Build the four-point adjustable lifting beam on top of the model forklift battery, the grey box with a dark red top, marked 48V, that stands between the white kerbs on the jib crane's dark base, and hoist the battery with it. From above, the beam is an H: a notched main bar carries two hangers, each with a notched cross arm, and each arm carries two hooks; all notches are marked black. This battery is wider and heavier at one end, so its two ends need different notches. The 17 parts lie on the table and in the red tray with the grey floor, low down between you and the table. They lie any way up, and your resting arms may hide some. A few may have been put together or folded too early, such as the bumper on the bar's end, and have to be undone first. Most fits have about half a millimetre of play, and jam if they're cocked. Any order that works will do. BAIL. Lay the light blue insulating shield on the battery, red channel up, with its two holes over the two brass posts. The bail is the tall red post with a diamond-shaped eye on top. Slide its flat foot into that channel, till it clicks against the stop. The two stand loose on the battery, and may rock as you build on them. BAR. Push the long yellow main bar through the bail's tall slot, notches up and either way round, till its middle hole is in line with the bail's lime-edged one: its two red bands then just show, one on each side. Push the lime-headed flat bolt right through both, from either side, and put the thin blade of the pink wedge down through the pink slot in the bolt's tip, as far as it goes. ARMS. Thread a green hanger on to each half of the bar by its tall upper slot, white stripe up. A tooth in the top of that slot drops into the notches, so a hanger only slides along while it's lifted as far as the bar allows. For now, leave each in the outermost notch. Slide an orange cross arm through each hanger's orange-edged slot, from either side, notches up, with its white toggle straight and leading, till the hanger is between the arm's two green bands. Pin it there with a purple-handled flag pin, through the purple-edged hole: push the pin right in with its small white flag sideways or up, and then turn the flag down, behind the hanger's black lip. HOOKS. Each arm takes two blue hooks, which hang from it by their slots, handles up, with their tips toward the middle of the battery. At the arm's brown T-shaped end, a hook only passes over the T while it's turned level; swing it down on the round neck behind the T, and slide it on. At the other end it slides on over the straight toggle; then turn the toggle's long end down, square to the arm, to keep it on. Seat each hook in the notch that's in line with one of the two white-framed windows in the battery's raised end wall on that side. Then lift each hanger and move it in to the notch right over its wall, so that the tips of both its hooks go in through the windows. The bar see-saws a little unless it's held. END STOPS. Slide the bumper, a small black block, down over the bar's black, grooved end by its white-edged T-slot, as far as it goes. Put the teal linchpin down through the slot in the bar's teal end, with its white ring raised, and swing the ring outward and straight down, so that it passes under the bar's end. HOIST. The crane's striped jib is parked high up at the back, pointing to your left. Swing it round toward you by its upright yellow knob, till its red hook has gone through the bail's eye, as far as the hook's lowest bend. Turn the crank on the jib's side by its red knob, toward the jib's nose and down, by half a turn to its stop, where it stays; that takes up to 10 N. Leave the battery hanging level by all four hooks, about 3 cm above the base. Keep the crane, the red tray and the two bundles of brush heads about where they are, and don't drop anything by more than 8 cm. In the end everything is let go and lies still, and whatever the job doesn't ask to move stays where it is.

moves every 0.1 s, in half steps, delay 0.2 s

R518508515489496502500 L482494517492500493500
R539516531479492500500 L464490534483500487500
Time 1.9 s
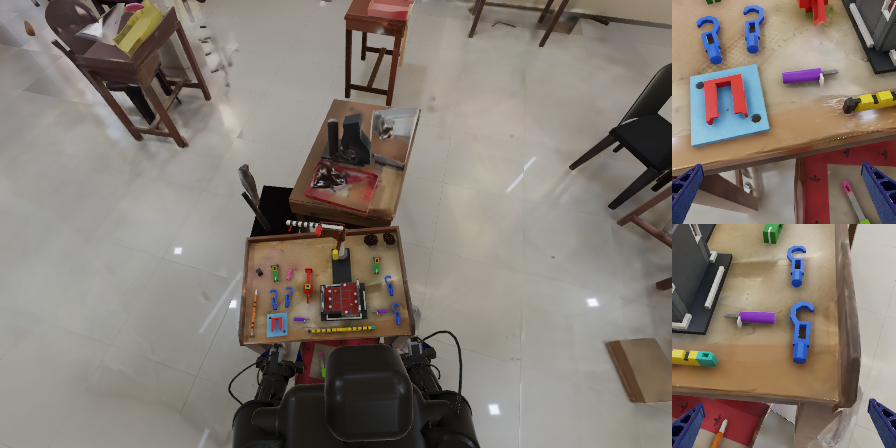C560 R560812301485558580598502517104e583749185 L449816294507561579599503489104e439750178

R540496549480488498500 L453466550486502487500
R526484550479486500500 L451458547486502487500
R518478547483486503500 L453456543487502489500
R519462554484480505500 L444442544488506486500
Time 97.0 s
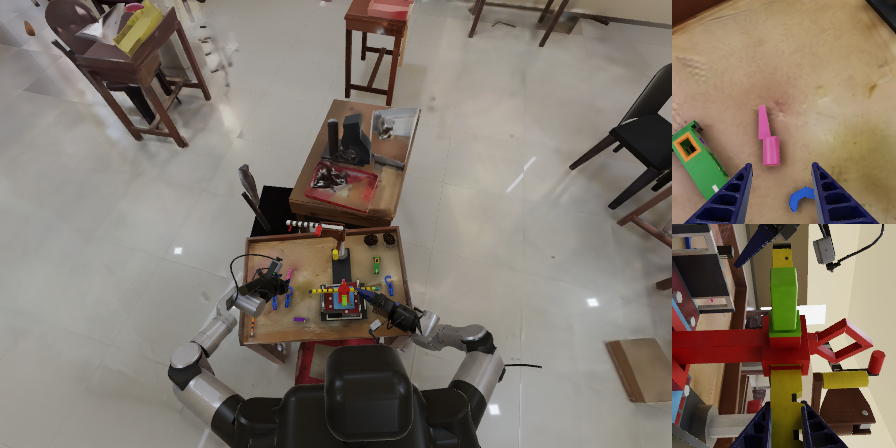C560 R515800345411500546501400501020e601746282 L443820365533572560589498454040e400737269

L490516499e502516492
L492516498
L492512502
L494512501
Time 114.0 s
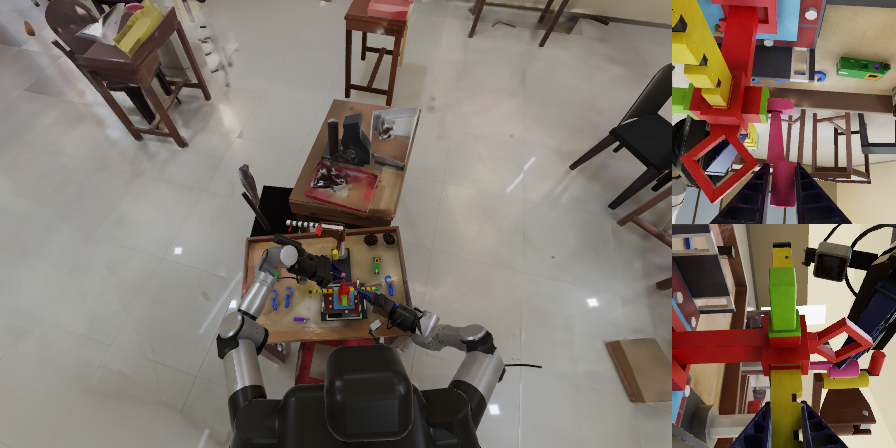C560 R515800345411500546501400502020e601746282 L504790353570571499493508599018e431737293

L498516497
L500500500
hold
hold
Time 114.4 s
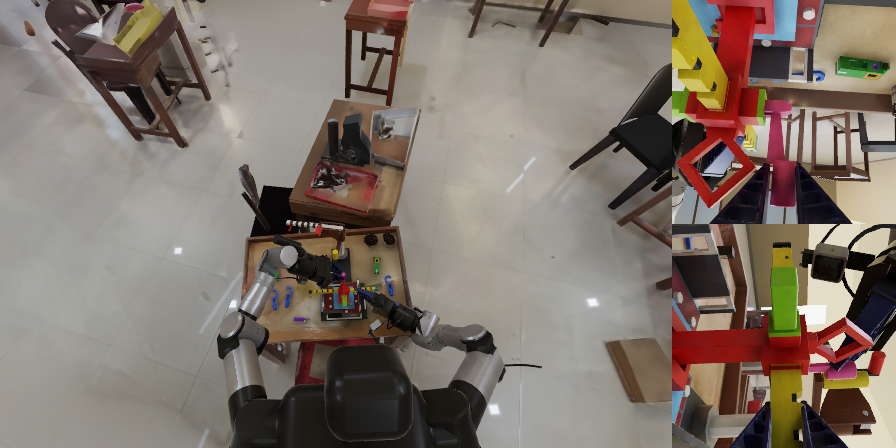C560 R515800345411500546501400502020e601746282 L504791354571571499493508599018e432738293

hold
hold
L500498500502500499490
L499494498
L499494498
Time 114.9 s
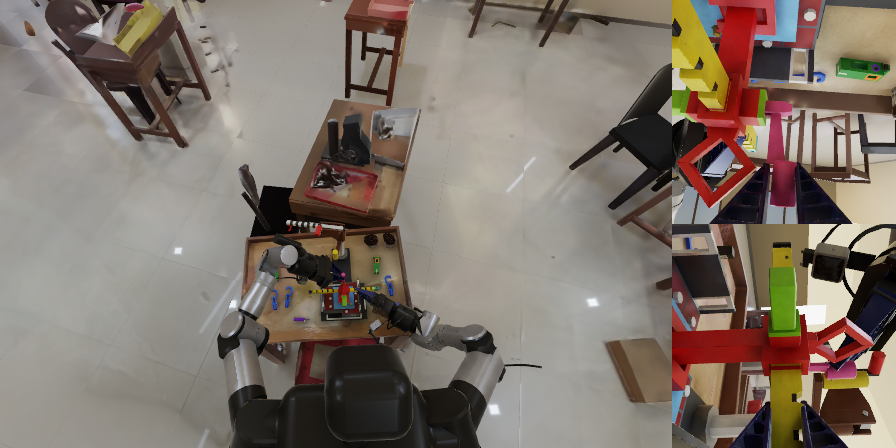C560 R515800345411500546501400502020e601746282 L504791354570571499493508599018e432738293

hold
hold
hold
hold
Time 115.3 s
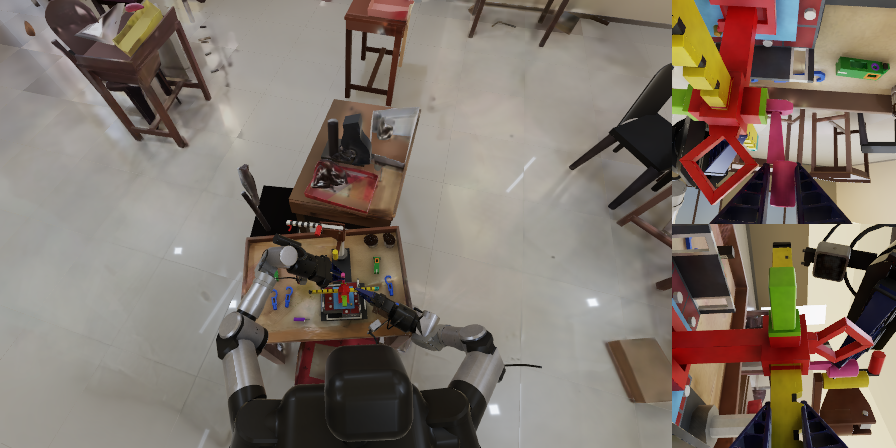C560 R515800345411500546501400502020e601746282 L504790353570571499493508599018e431738293

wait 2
L500504500
L500510500
L500514500
L499514498
L498516497
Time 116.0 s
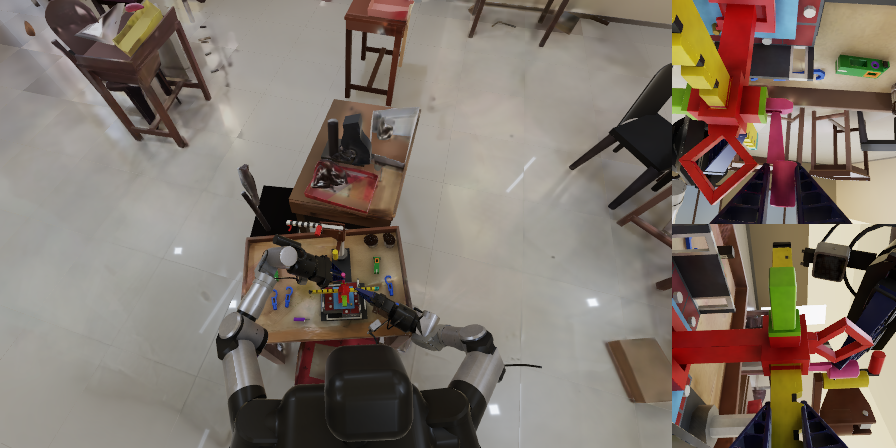C560 R515800345411500546501400502020e601746282 L504790354571570500493507600018e431738292

L500500500
L500500500500500500490
hold
hold
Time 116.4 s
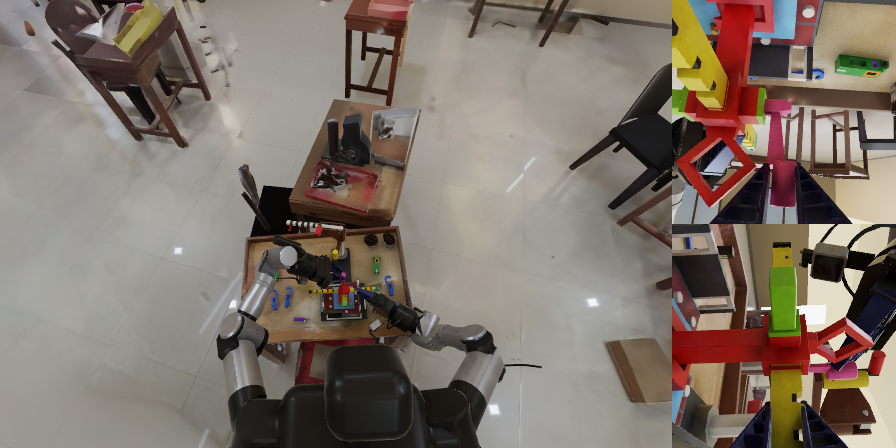C560 R515800345411500546501400502020e601746282 L504791354571570500493507599018e431738292

hold
hold
L499498498499500503490
L496494498
L497494499
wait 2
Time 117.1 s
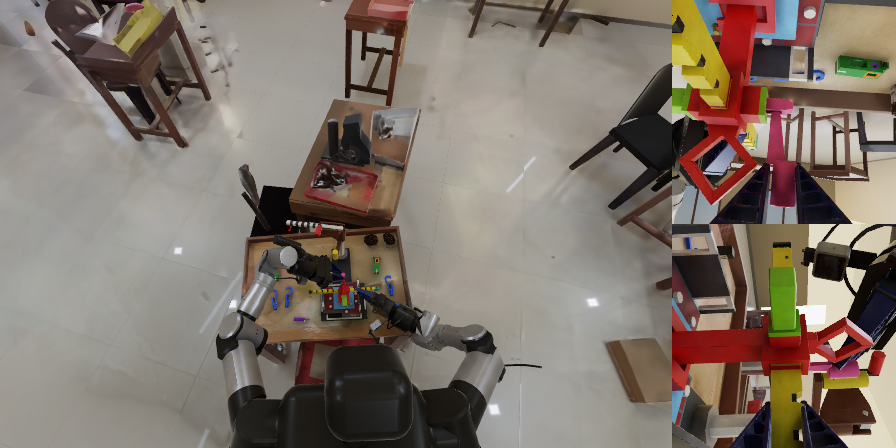C560 R515800345411500546501400501020e601746282 L504790353571571500493508599018e431738292

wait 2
L500504500
L500508500
L500512500
L497512499
L498514497
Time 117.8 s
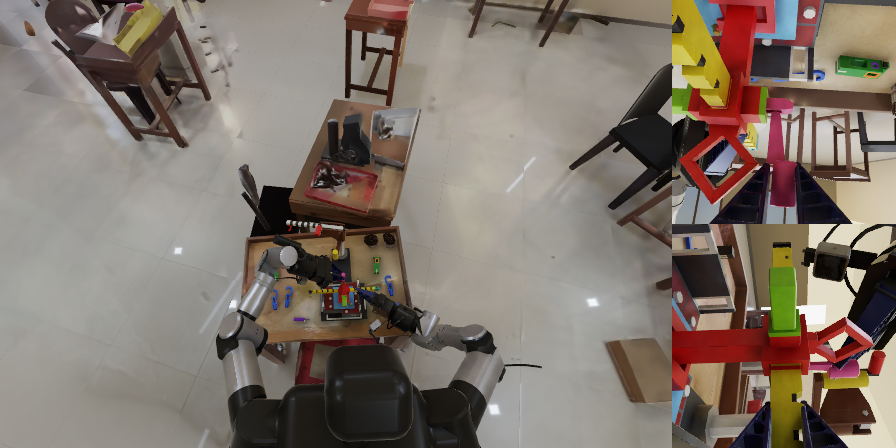C560 R515800345411500546501400501020e601746282 L504790354571571500493507600018e431738293

L498518497
L500500500
L500500500500500500490
hold
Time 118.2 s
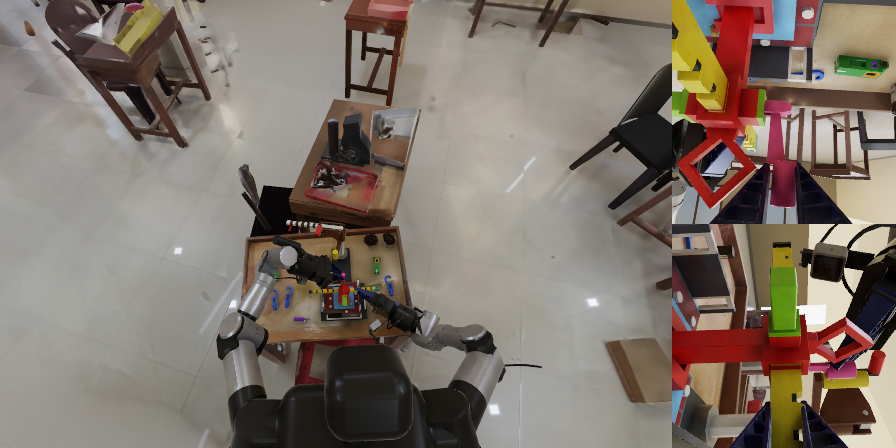C560 R515800345411500546501400501020e601746282 L504791354571570500493507600018e431738292

hold
hold
L499498498
L498494497497498499490
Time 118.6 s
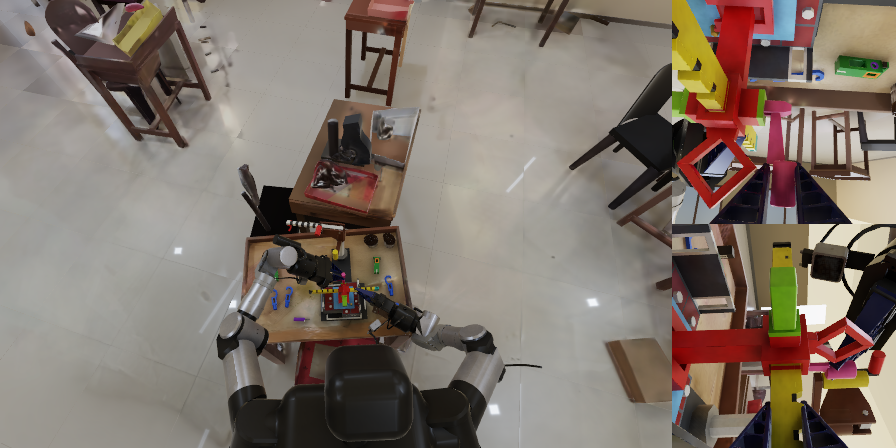C560 R515800345411500546501400502020e601746282 L504791354571570500493507600018e431738293

L499494498
hold
hold
hold
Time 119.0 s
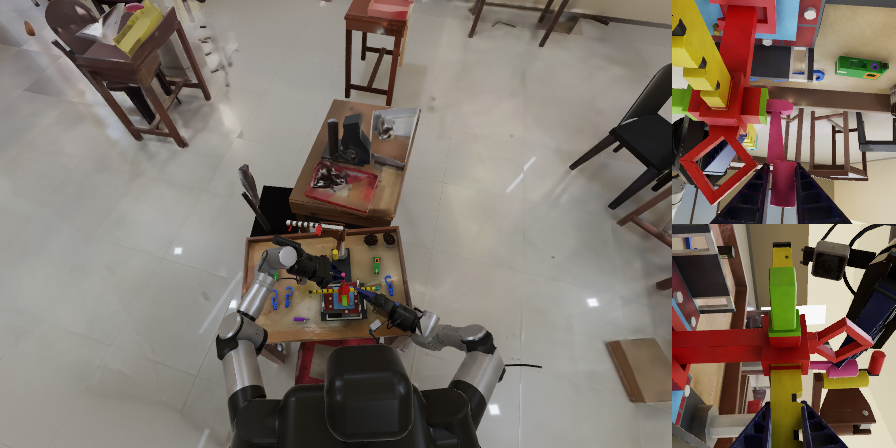C560 R515800345411500546501400501020e601746282 L504790354571570500493508599018e431738292

L500500500491496496490
L499504503481490495490
L500506507479488496490
L498506508479488496490
L499506505487492498490
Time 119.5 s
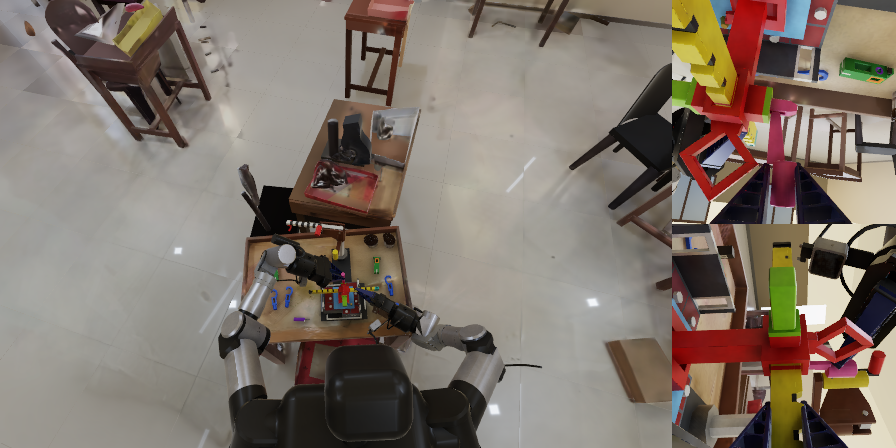C560 R515800345411500546501400501020e601746282 L504791354573568497489517598018e433738293

L499506503
L500508500
L500510500
L500512500
